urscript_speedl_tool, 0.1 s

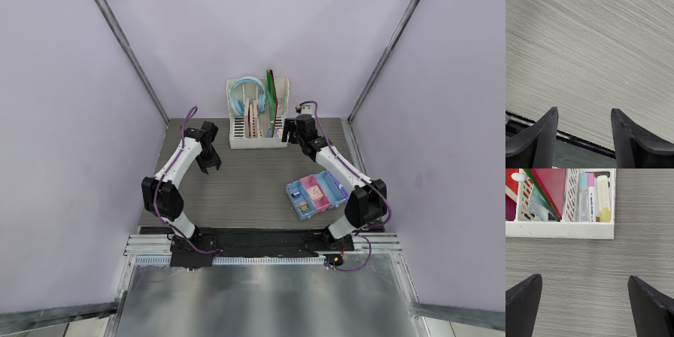R 158 726 606, -13 49 86, 99 15 7, 70. L -212 796 465, -12 98 18, 87 1 49, 42. Camera 966, -3 86 50, 100 3 0

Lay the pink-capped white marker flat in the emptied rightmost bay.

speedl(in_tool([0.000, 0.000, 0.000, 0.00, 0.00, 0.00]), a=5) # right
rq_move(52) # right
speedl(in_tool([0.000, 0.000, 0.000, 0.00, 0.00, 0.00]), a=5) # left
rq_move(137) # left
